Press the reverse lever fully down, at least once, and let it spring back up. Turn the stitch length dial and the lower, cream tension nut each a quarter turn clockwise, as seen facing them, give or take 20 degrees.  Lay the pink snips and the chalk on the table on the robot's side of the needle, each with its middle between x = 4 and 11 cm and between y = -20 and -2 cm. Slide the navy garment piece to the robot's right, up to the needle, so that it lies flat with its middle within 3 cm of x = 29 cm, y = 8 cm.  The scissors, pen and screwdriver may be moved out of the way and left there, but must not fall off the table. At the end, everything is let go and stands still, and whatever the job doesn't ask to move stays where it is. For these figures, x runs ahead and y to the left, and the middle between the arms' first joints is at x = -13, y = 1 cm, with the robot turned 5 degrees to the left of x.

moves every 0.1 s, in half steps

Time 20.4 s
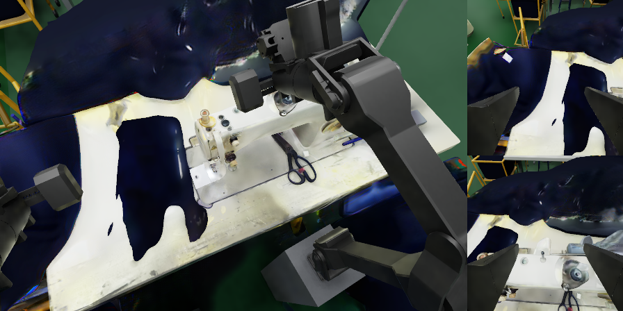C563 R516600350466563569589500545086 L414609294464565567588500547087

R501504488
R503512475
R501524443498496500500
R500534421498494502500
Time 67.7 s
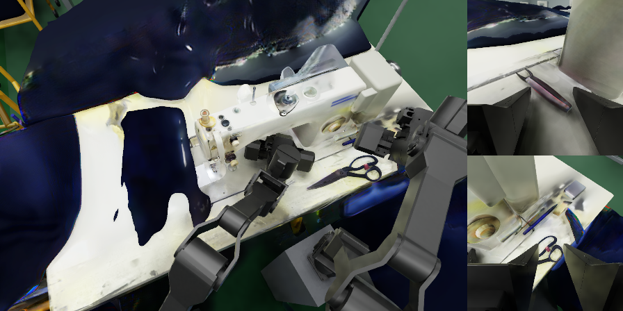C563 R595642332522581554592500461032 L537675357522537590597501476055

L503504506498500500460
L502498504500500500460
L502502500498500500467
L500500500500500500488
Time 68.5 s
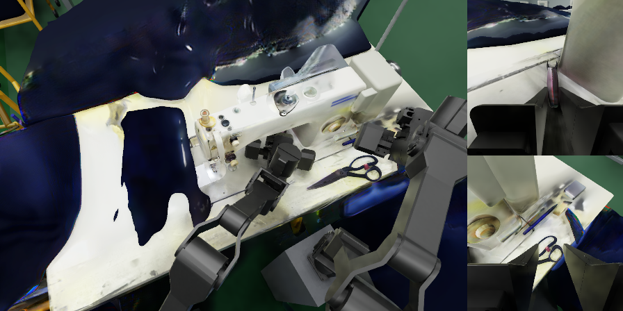C563 R595642332522581554592500461032 L538675358522538590597501476011

L499498492
L496496484
L493496479
L496494480
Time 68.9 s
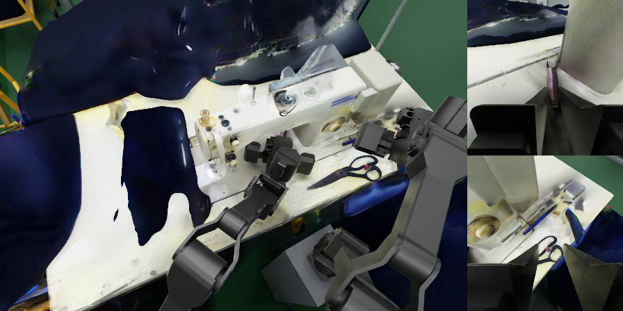C563 R595642332522581554592500461032 L537675354522538590597501476011

L499494488
L498496496
hold
hold
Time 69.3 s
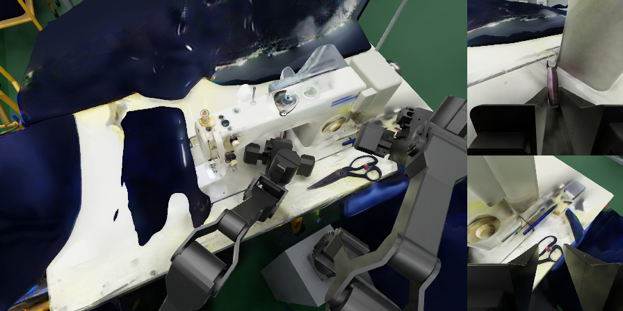C563 R595642332522581554592500461032 L537675353522538590597501475011

L500496500
hold
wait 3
L497498492
L496500482
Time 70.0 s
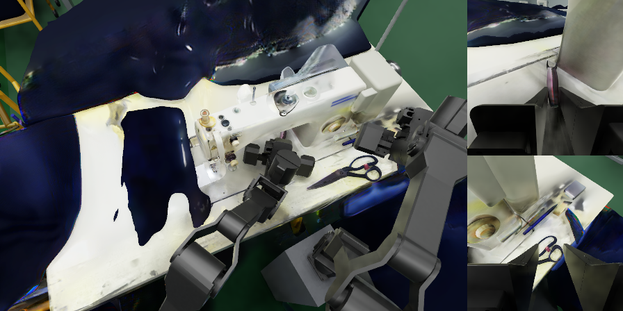C563 R595642332522581554592500461032 L536674352522538590597501476011

L497500458504502500500
L500498437504504500500
L506496419502508502500
L509494410500512502500
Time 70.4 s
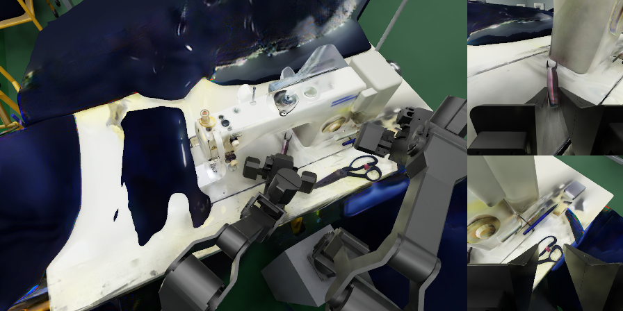C563 R595642332522581554592500461032 L537673339526536590596501472011

L497496406498512500500
L479498408496510500500
L453498413
L441500412498504500500
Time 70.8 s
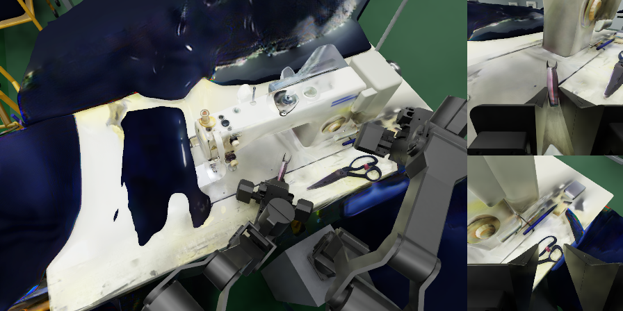C563 R595642332522581554592500461032 L531672321531537587594501466011

L429502412
L427500412500504500500
L425500414498504500500
L429500416
